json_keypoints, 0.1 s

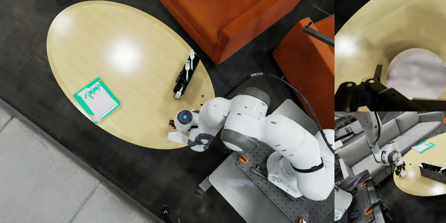R 478 175 26, 0 -1 -100, 87 50 0, 88. Camera 355 403 1536, 16 -15 -97, -70 -71 0
{"arm": {"points": [477.6, 175.5, 146.2, 431.2, 147.8, 26.2, 524.8, 201.7, 26.2]}}

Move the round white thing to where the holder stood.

{"arm": {"points": [476.1, 174.1, 147.2, 429.8, 146.3, 27.2, 523.1, 200.2, 27.1]}}
